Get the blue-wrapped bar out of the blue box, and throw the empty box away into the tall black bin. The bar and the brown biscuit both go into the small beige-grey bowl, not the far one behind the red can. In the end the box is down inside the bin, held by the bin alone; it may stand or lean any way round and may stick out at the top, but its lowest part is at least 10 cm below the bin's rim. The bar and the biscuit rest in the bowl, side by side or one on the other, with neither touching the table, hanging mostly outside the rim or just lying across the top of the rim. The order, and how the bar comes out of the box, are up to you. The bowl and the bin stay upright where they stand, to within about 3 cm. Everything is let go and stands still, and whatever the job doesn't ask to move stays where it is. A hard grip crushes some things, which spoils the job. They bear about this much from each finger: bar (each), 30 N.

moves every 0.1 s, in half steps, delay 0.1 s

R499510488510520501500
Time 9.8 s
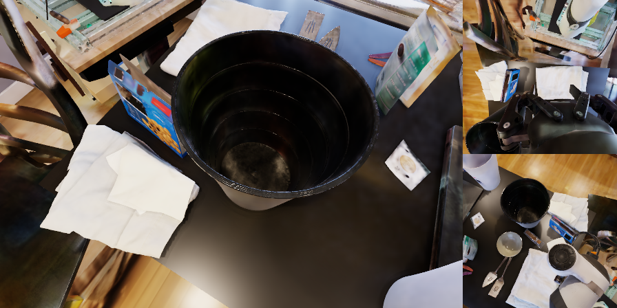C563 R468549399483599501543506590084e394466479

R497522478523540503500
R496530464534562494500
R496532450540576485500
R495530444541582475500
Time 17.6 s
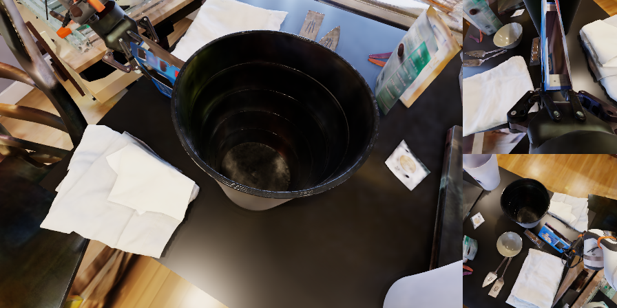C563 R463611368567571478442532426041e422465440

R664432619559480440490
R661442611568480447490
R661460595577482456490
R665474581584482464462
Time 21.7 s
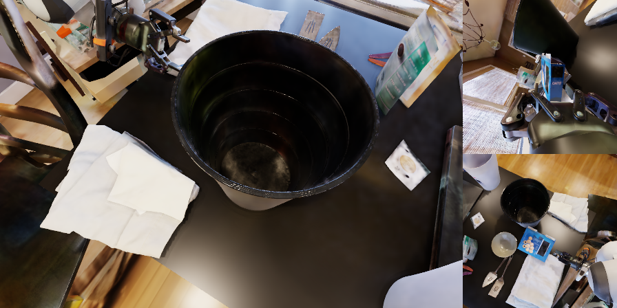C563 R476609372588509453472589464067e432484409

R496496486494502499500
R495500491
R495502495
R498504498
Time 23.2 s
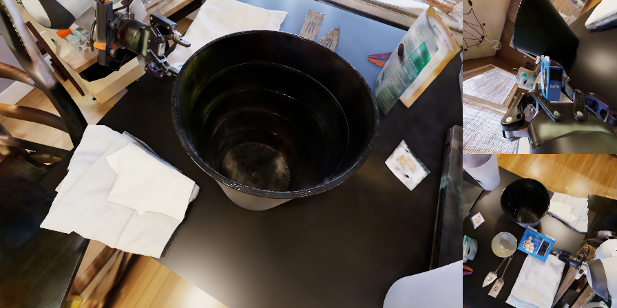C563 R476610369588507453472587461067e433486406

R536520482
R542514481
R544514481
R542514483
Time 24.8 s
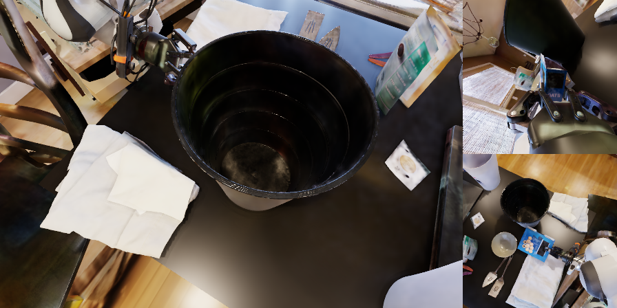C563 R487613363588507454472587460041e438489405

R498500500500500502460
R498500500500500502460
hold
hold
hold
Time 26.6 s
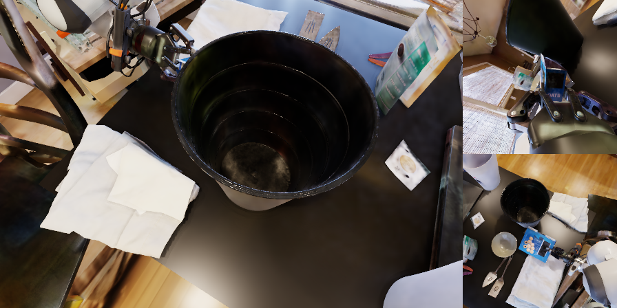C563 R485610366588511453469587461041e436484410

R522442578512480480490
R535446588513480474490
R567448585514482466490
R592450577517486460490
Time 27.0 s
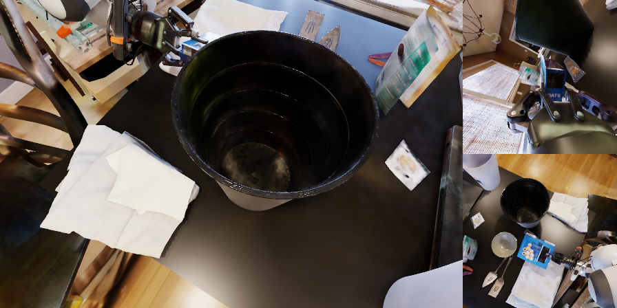C563 R488605377592508461478591464041e435480413

R620458560521490459490
R636468542528496462490
R646480527534498468490
R651484518539498473490
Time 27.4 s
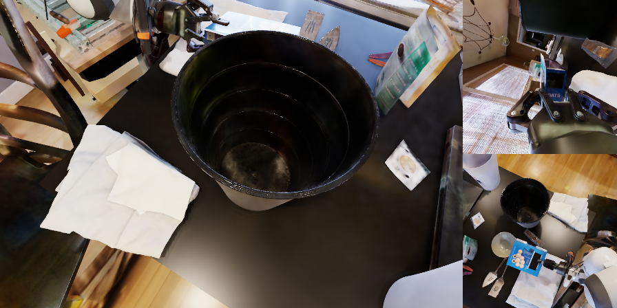C563 R504601386594499465492597476041e439481415

R653492516542492481490
R653498516545488489490
R647496518543484493490
R644492521542482495490
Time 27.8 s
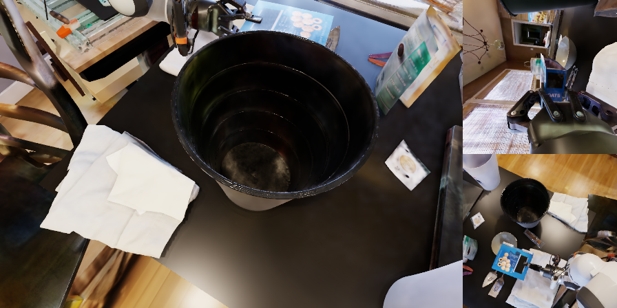C563 R524603390595503469496600498041e445481418

R621486514534486496490
R601482504528490497490
R568480498520494496490
R544480495511498493490e498502496
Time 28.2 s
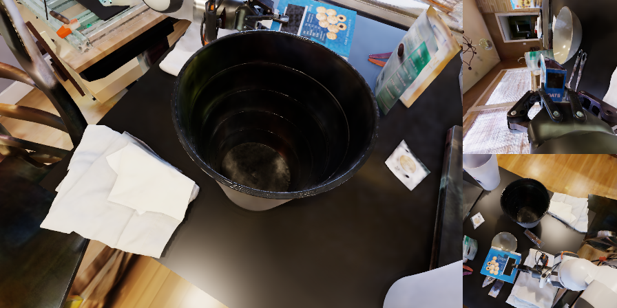C563 R537604393597509476494599512041e448480421

R528482495505500491490e495504493
R521482493503500492490
R519484492503502492490
R519484494503500492490
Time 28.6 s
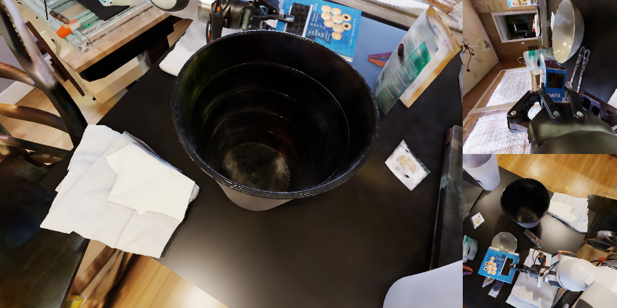C563 R539603393597509477494599515041e448480422

R517486494501500494490
R514490496
R508496497
hold
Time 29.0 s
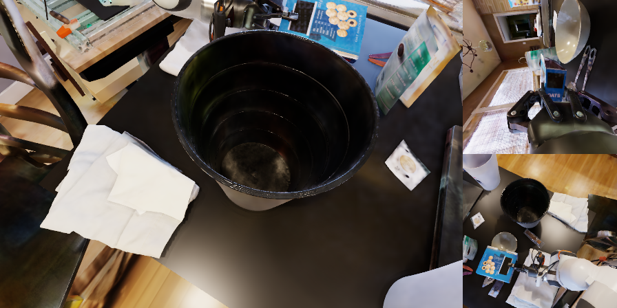C563 R541601392597507477496599515041e448480421

hold
hold
hold
hold
hold
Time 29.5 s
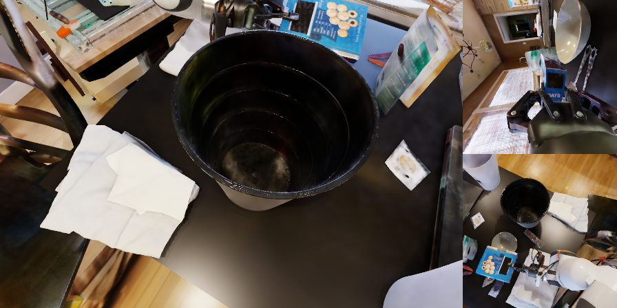C563 R542601392597507477496599516041e448480421

hold
hold
hold
hold
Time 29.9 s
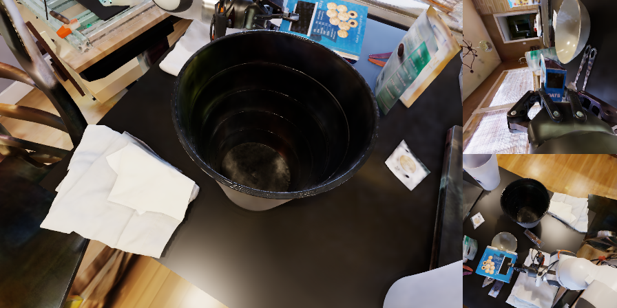C563 R542601392597507477496599516041e448480421

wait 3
R499486490518502498490
R498474480538504497490
R498460468554506495490
R497450462564506498490
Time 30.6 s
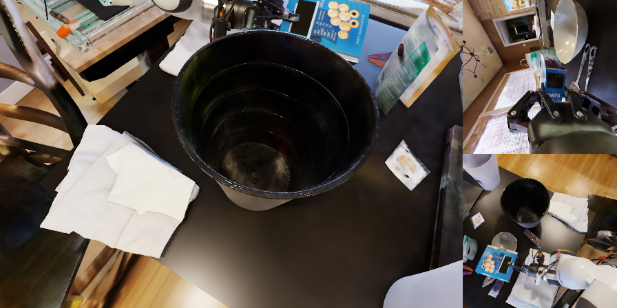C563 R542600389597507475500596529041e446479422

R499442460568506500490
R499438460569506502490
R499438460569508504490
R499442460569510504490
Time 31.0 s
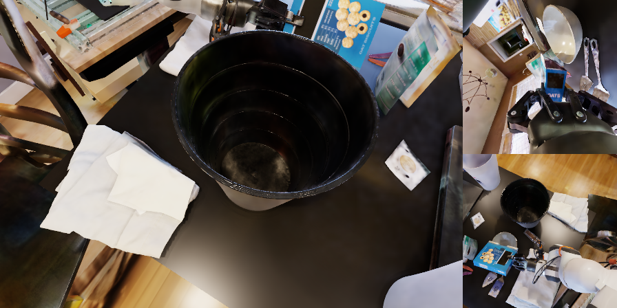C563 R542594382596514474505579560041e442475426

R497448462567510504490
R497454462563512502490
R495468476543508505490
R495480491525504505490
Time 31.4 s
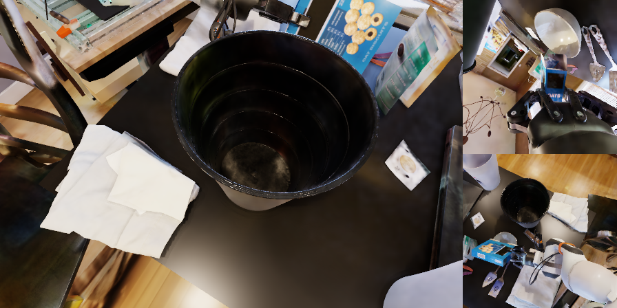C563 R543587375594521474510557582041e439471431

R494492501513500505490
R495498507507498505490
R495498505503498506490
R495498505503498506490
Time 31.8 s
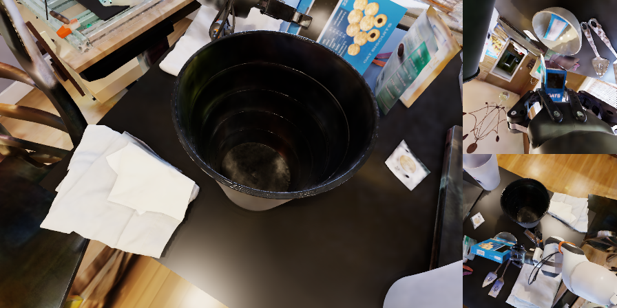C563 R543587375594522474511553584041e438470432

R495496505
R496492502
R498492502
R498494502
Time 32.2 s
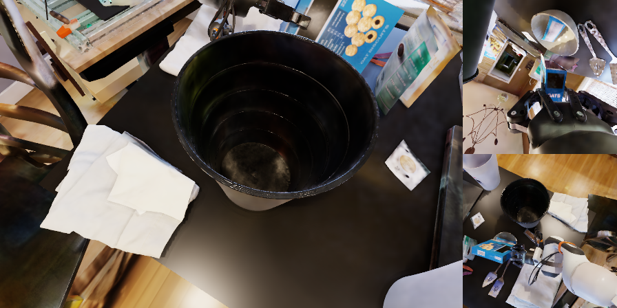C563 R542587375594524475509552585041e438470433

hold
hold
R498504502
R498504502
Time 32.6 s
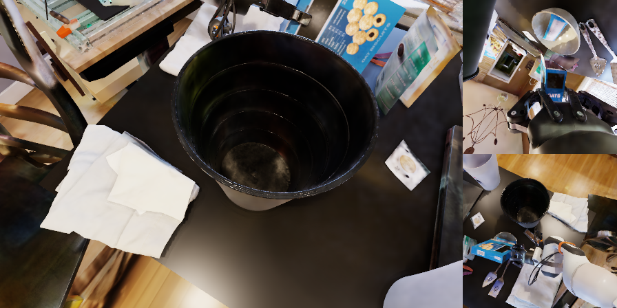C563 R542586375594524475509553585041e437469434

R498504502
R498504502
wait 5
R497472492486492500490
R492444485474482499490
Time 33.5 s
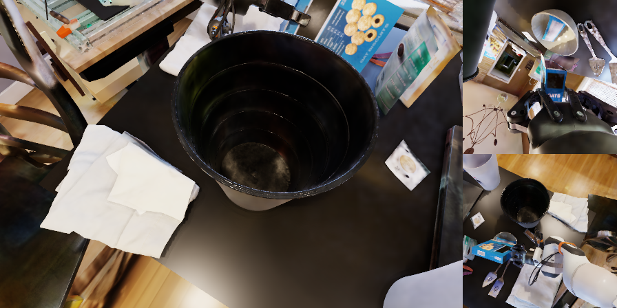C563 R542586376594525476508553585041e436469435

R484402468452470500490
R478368450436464502490
R472352437424460503490
R470346435418458506490
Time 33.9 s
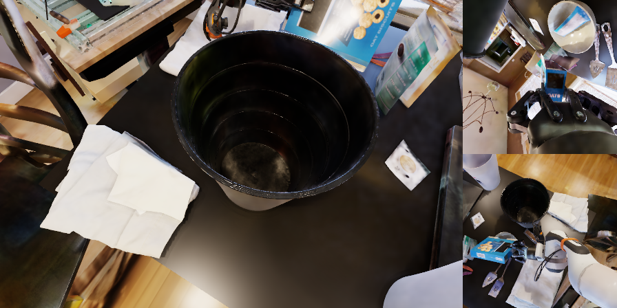C563 R539573370597522487493572569041e432467439

R467350429416456508490
R467358425415456512490
R461364412415456514490
R458368402415456514490
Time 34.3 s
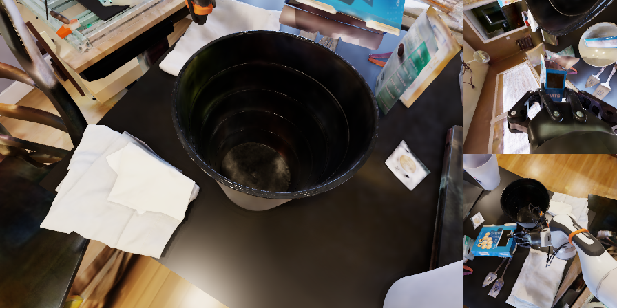C563 R533551360596527500475592529041e426464445

R452372389417454514490
R447378379417454514490
R442388370419452516490
R441400360422452518490
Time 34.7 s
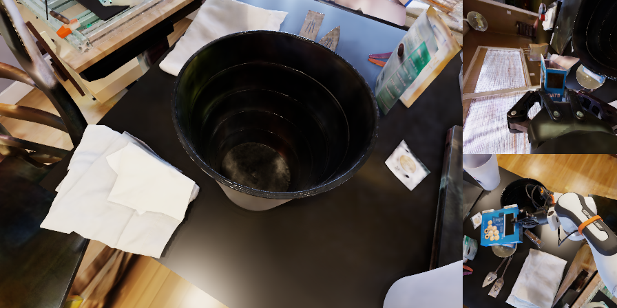C563 R523532345592538507463591482041e424464444

R440420352426450523490
R441438344427448527490
R448470351436446536490
R455494360443446543490
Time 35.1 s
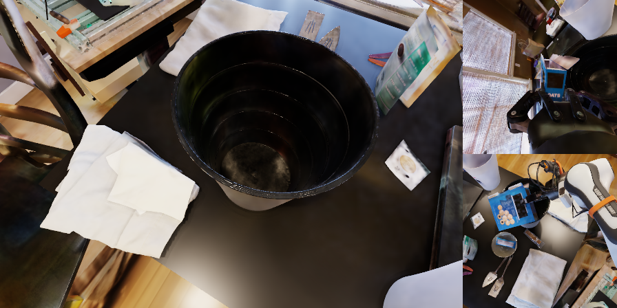C563 R512520329584554509459573446041e424466437

R474534382454446554490
R488562399461446561490
R507596423467448560490
R523618439471450558490
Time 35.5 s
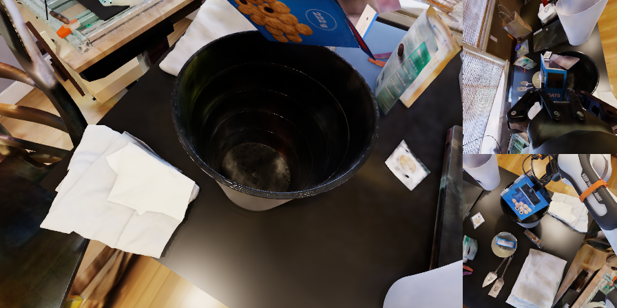C563 R503524313557581511459540418041e428473422

R533644456476450547490
R536660467476452537490
R535660474477452529490
R531652474477452525490
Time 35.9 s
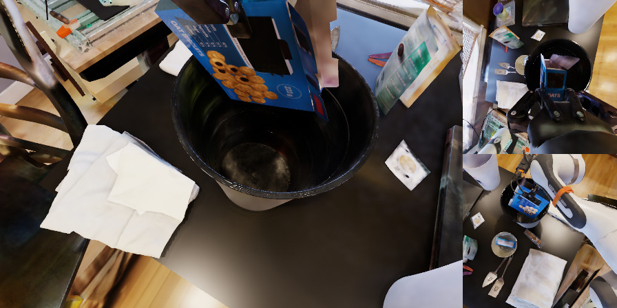C563 R506545309534593511472521406041e436481414

R526640481477450523490
R525630487478450521490
R523622491480450519490
R521618491480450517490
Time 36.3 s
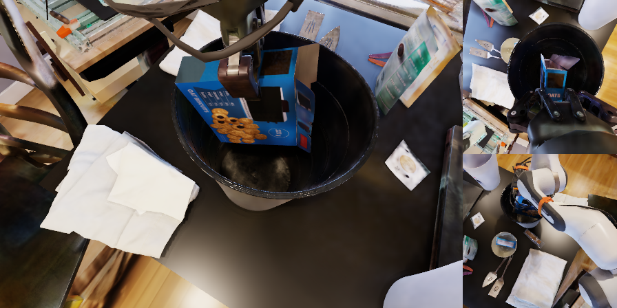C563 R509564307520598507492509401040e442486410

R517606492483454512490
R515594494485458512490
R510564497491470507490
R508540497494482503490
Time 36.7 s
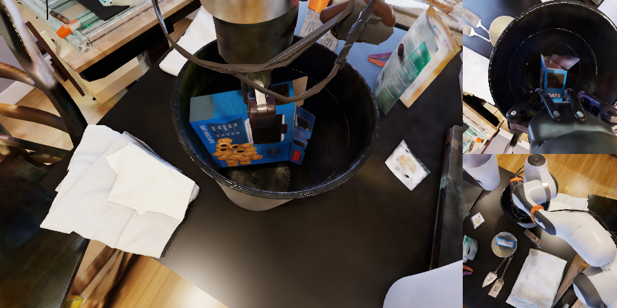C563 R511577306513599503511502401040e445488409

R506522499496490500490
R504516500496492500490
R506516501498492500490
R506516503498494500490
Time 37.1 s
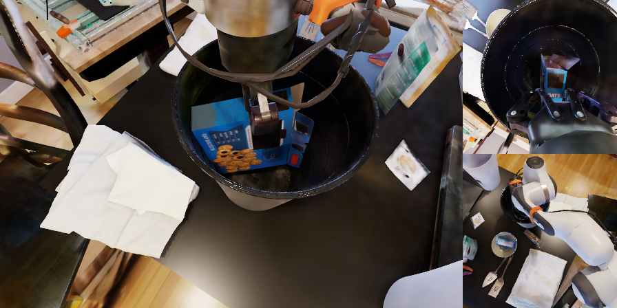C563 R511578306512599502514500401040e446489409

R507514505
R506512503
R504506502
hold
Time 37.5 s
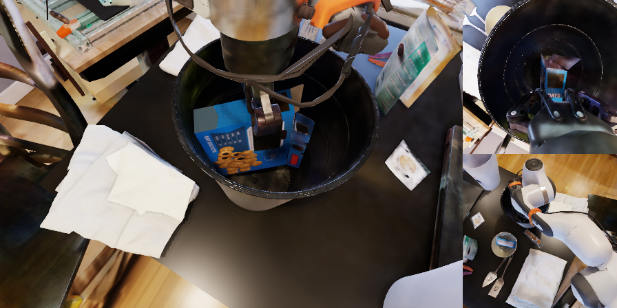C563 R511580306512599501516500401040e446489409

hold
hold
hold
hold
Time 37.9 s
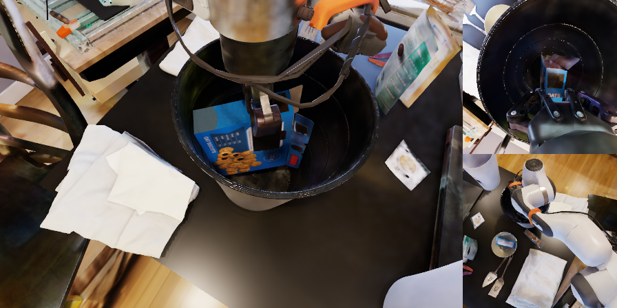C563 R511580306512599501516499401040e446489409

hold
hold
hold
hold
R500500500500500500521
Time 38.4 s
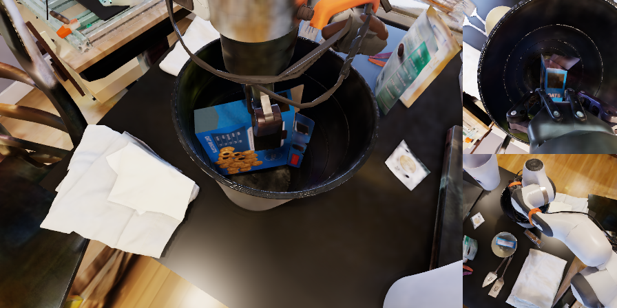C563 R511580306512599502516500401040e446489409

R500500500500500500521
R500500500500500500521
R500500500500500500515
R498466498500500500506
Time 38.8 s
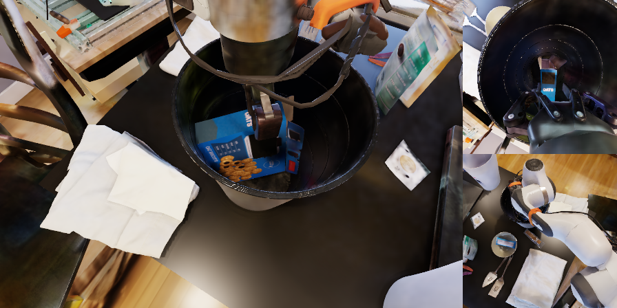C563 R511580306512599502516500401062e446489409

R496434498
R503416508
R509408521
R542416549504498498500
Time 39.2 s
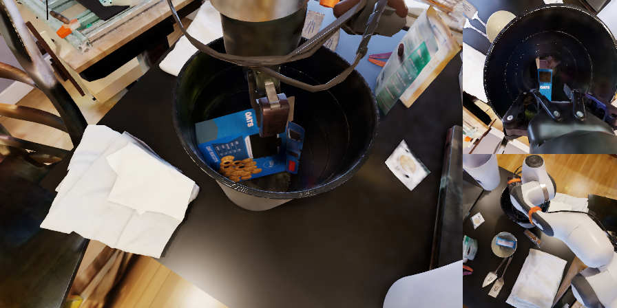C563 R512571305514599500516498401062e446488411

R577426573503498496500
R609434598502498496500
R627438614499498494500
R632454623499500494478
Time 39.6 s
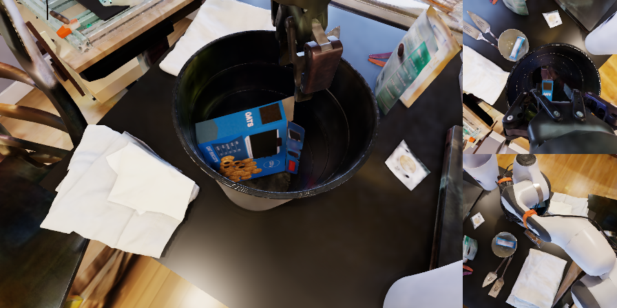C563 R528561315518598499520495402062e448485415

R630468623497502492478
R619512617499504492481
R610550610499506492491
R595594599503510494500
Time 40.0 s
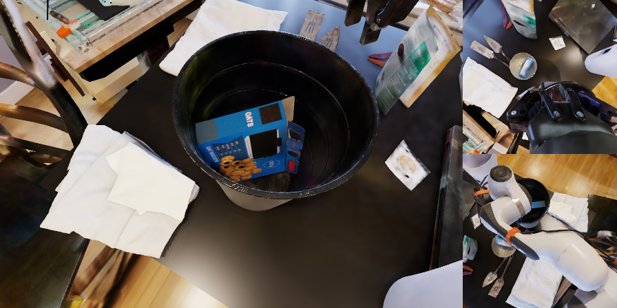C563 R550559332523597498521493403039e453483421

R584622591505510495500
R576642581507512495500
R575652573509510495500
R575656571509510493500
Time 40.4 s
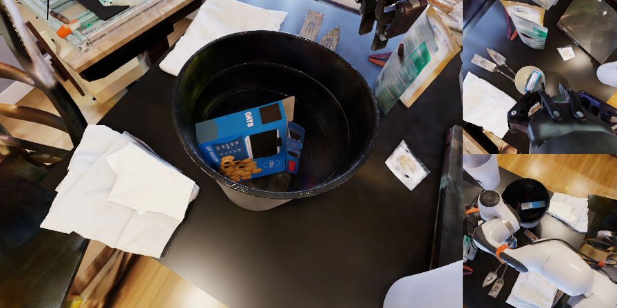C563 R563577345526597500519495402039e459486423

R577654571509510491500
R575648569509512491500
R575642571509512491500
R564616559507512491500
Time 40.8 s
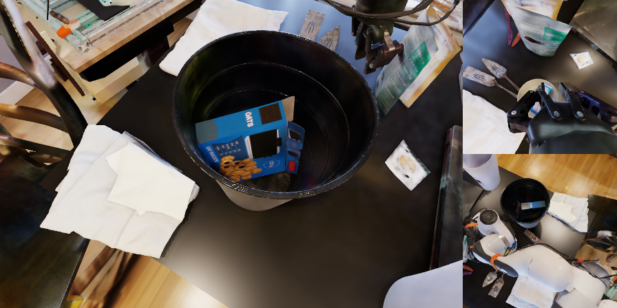C563 R574601355530595503515498401039e467494422

R552592548505510493500
R532552528503508496500
R520522514504508498500
R513500505502506498500
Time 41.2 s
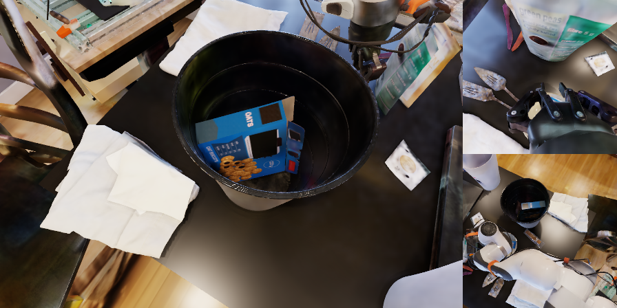C563 R580613361533594504513499401039e472500421

R510492503502506498500
R508494503
R507496505
R507496505
